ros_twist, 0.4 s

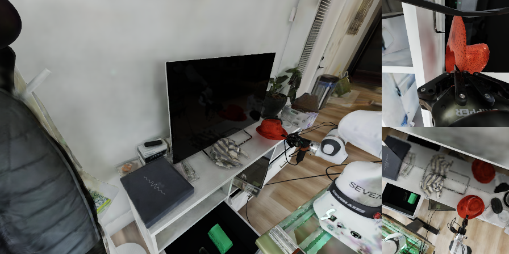R 473 -427 585, 99 15 -8, 8 2 100, 0. Camera -28 632 1222, 75 -41 -52, -47 -88 2

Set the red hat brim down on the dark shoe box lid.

twist: {linear: {x: -0.014, y: 0.135, z: 0.041}, angular: {x: 0.02, y: -0.01, z: 0.29}}
gripper: {position: 0.000}
